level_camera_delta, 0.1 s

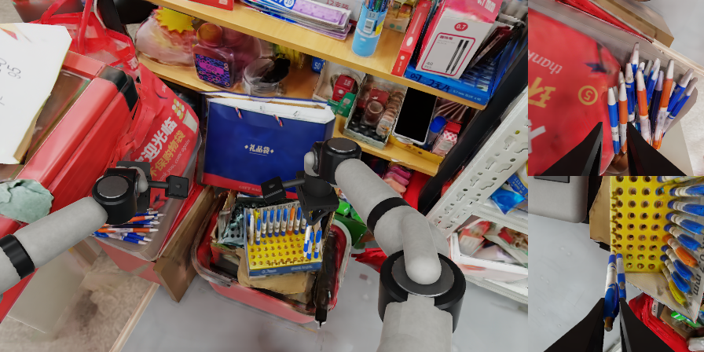R 116 861 377, -4 94 -34, -15 33 93, 11. L -253 869 424, -12 98 17, 1 17 -98, 19. Camera 970, 2 87 49, 100 -2 0

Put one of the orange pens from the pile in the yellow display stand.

R497501502501500500494 L502503496498499499502
